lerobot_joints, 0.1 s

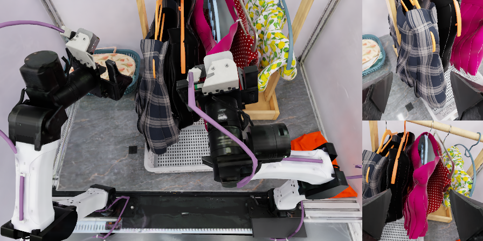R joints 91 91 106 65 86 -95, 161 -51 571, 100 6 7, 4 -97 24, 85. L joints -11 63 104 -56 18 1, 252 202 478, 84 -49 -26, -48 -87 8, 85. Camera -182 9 969, 51 3 -86, 1 -100 -3
{"right_j1.pos": 91.2, "right_j2.pos": 90.7, "right_j3.pos": 106.0, "right_j4.pos": 65.5, "right_j5.pos": 86.1, "right_j6.pos": -95.2, "right_grip.pos": 100, "left_j1.pos": -11.3, "left_j2.pos": 63.3, "left_j3.pos": 103.8, "left_j4.pos": -55.7, "left_j5.pos": 17.9, "left_j6.pos": 0.6, "left_grip.pos": 100}

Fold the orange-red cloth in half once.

{"right_j1.pos": 90.0, "right_j2.pos": 88.0, "right_j3.pos": 101.5, "right_j4.pos": 65.2, "right_j5.pos": 86.0, "right_j6.pos": -93.3, "right_grip.pos": 100, "left_j1.pos": -11.3, "left_j2.pos": 63.3, "left_j3.pos": 103.8, "left_j4.pos": -55.7, "left_j5.pos": 17.9, "left_j6.pos": 0.6, "left_grip.pos": 100}
